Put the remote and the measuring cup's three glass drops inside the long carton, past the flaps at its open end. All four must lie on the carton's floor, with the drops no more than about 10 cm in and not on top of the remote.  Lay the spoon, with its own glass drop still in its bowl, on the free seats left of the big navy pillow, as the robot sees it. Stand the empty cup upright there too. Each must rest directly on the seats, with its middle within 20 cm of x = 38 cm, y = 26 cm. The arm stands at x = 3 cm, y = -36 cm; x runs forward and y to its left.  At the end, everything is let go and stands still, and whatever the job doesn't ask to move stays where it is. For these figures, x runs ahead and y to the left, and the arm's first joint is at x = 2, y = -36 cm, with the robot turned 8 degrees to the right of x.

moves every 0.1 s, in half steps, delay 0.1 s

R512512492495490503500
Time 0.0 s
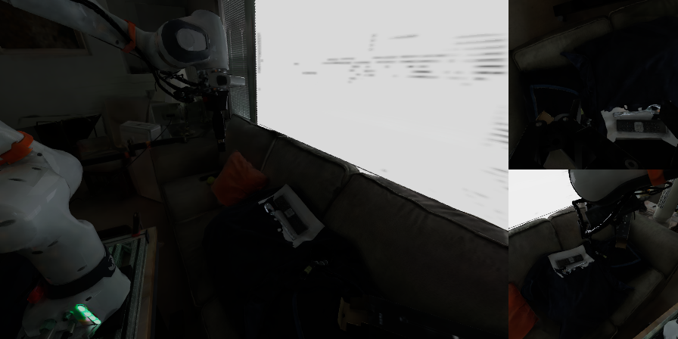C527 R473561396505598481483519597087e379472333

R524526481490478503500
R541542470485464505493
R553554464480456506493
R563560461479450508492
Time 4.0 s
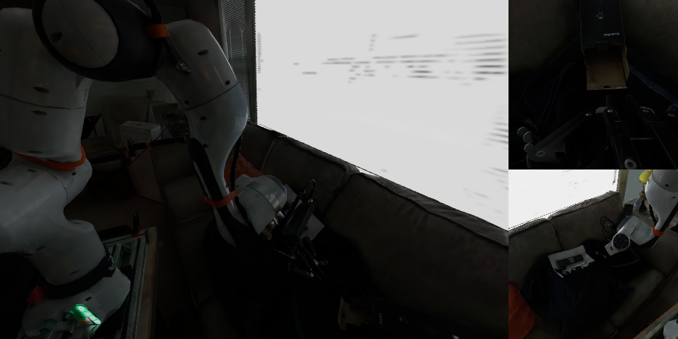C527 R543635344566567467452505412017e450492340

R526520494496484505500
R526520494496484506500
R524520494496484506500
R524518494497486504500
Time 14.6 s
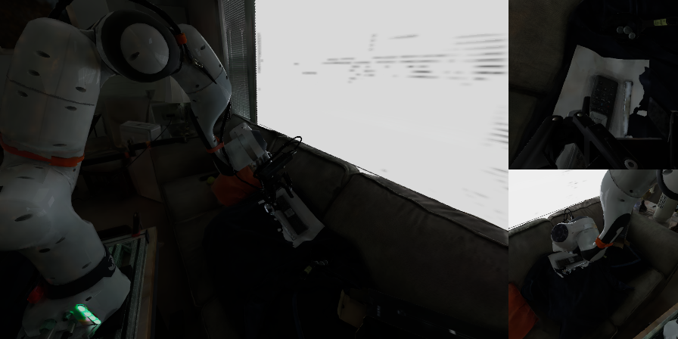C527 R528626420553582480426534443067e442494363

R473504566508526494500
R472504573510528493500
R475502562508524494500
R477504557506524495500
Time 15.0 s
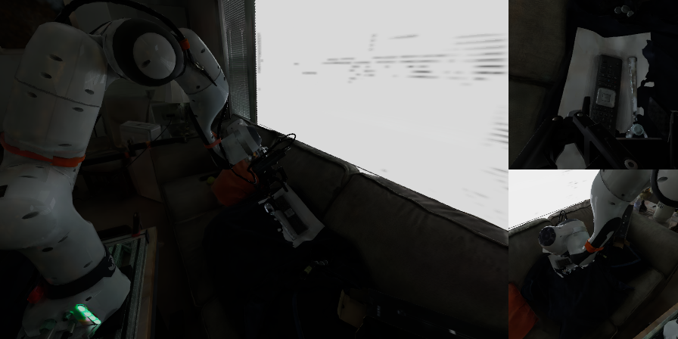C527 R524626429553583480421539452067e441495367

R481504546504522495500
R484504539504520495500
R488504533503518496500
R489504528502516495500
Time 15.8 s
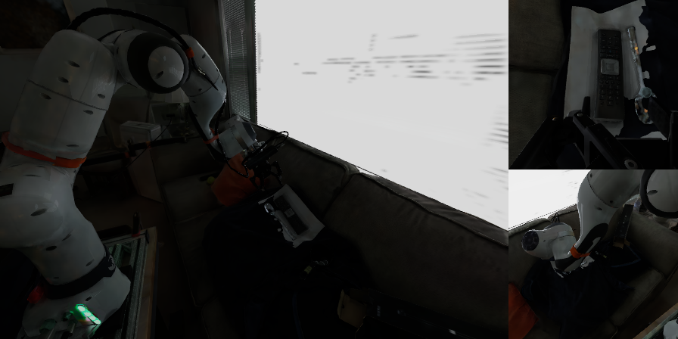C527 R520626441552583479417543465067e441499372

R489502514498510496500
R491502509498510496500
R493502504496508497500
R496502500496508497500
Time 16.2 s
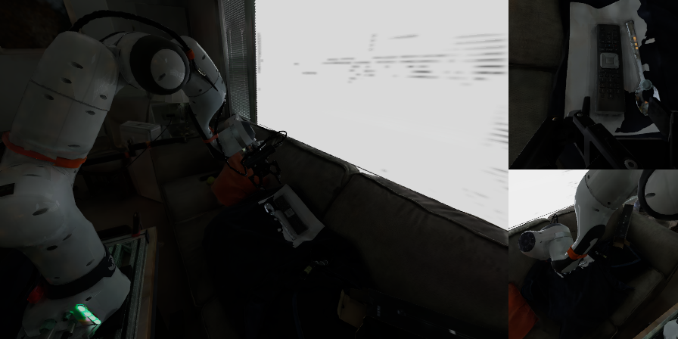C527 R519626443551583479416544468067e441499373

R496502497496506497500
R498502496496506497500
R497502495495506498500
R496502497496504497500
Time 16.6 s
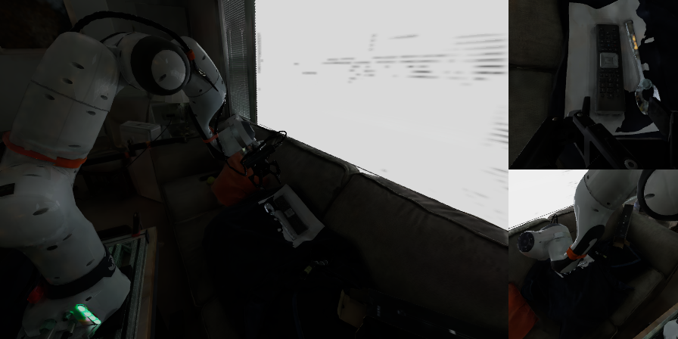C527 R519626443551583478416544469067e441500374

hold
hold
hold
R504498498
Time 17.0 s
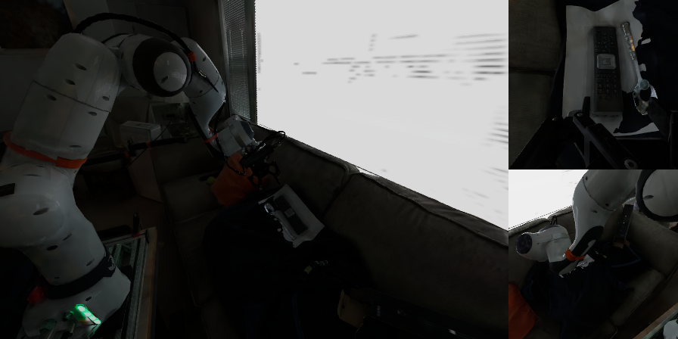C527 R518626443551583477415544470067e441500374

R504498500
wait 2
R514526502
R528554506
R530562507
R535572511
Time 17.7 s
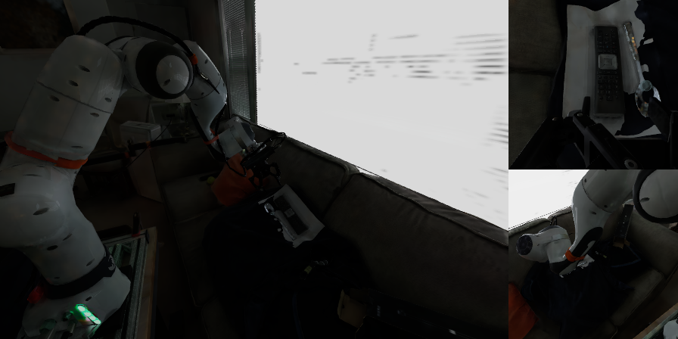C527 R520630443552582476416544470067e443503376

R533568517
R531560522
R528552524
R523538522
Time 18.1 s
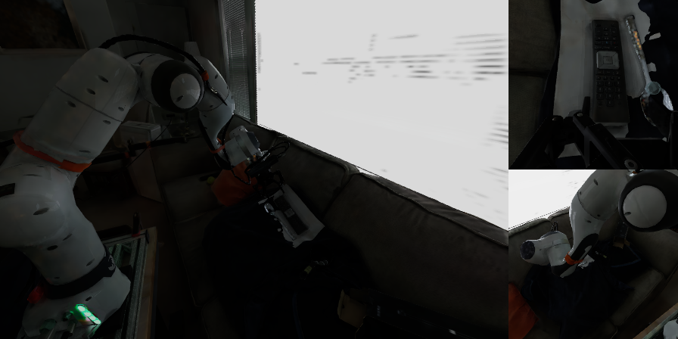C527 R524639443551582474415544470067e446510378

R518530522
R515524521
R514520520
R514520520
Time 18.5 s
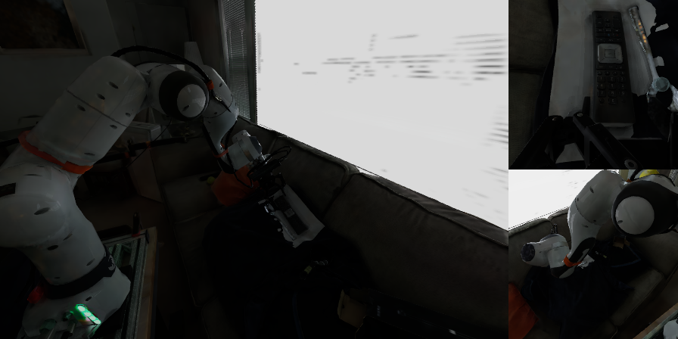C527 R525643445551582474415544470067e448514380

R514520518
R514522518
R513518516
R509514513
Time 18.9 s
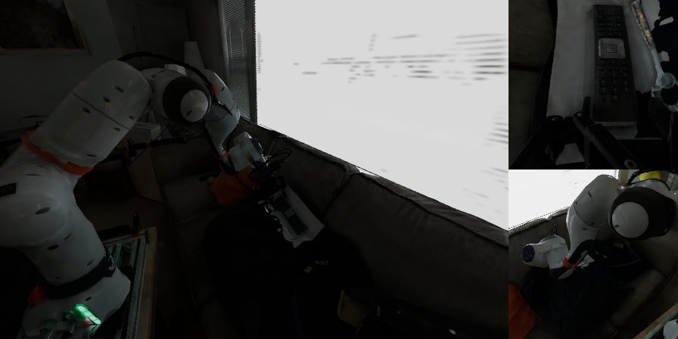C527 R526645446551582475415544470067e449517381

R508508512
R505504511
R505502511
R505502509
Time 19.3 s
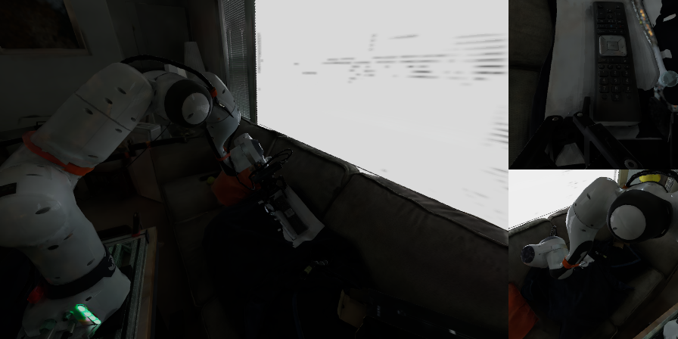C527 R527646446551582475415544470067e449518382

R504502507
R502502504
hold
hold
